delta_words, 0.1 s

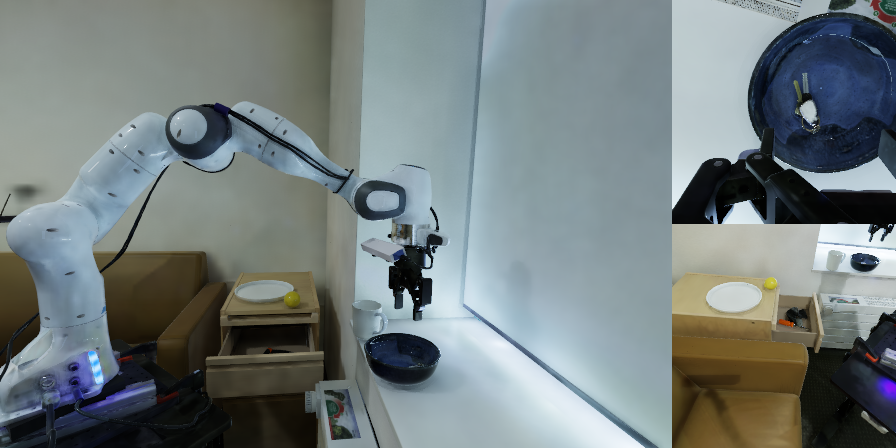R 173 311 759, 0 100 -2, -37 1 93, 77. Camera 709, 0 13 99, 100 -1 0

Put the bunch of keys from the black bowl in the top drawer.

R right 17 down 9 tipaway 1 open 1
